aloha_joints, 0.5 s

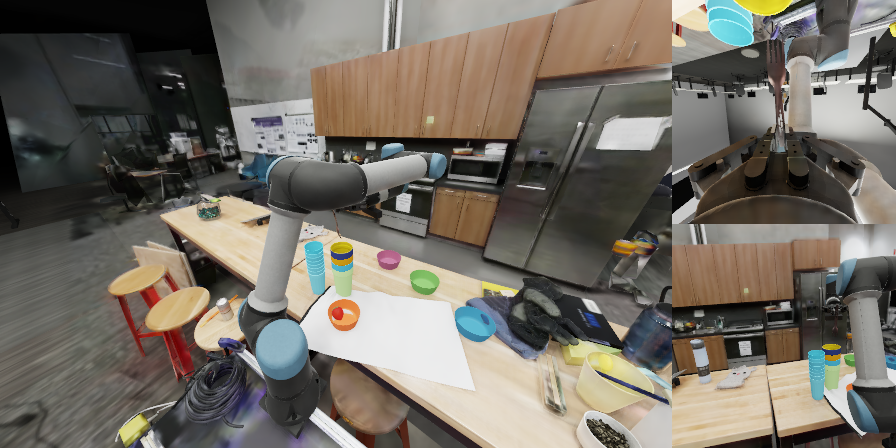R joints -199 -66 68 -7 -81 1, 368 55 409, -88 47 -9, -47 -88 0, 11. Camera -202 -306 678, 75 49 -44, 52 -85 -5
[-3.475, -1.157, 1.183, -0.120, -1.416, 0.014, 0.13]

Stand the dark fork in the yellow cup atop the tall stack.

[-3.462, -1.049, 1.401, -0.445, -1.403, 0.015, 0.00]
